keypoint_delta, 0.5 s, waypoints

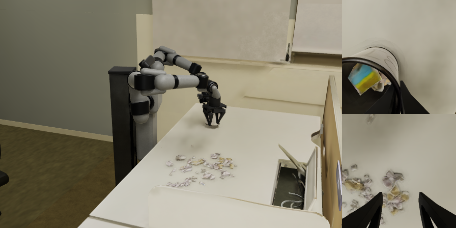R 209 670 1713, -1 100 0, 89 1 46, 44. L 201 720 2046, -3 98 -21, -100 -1 10, 5. Base. Camera 823, 0 34 94, 100 0 0

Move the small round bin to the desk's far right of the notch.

R500500500504500502496500498 L680493440517500495507500507 B500500500
